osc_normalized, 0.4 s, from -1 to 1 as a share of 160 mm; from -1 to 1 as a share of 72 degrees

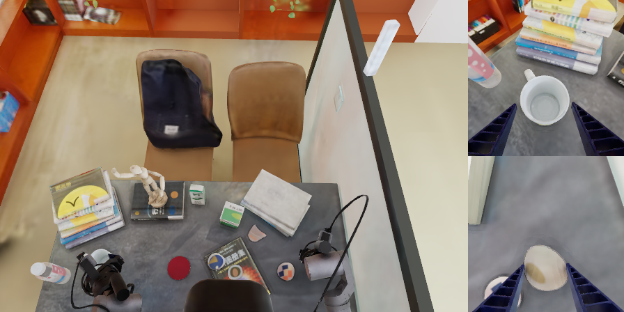R 299 -342 58, 29 -12 -95, -36 -93 0, 56. L 263 432 123, 55 54 -64, 70 -71 0, 76. Camera 80 -27 1278, 47 -1 -88, 1 -100 1

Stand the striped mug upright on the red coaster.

[0.000, 0.000, 0.000, 0.000, 0.000, 0.000, 0.14, 0.002, 0.007, -0.002, 0.000, 0.000, 0.000, -0.53]
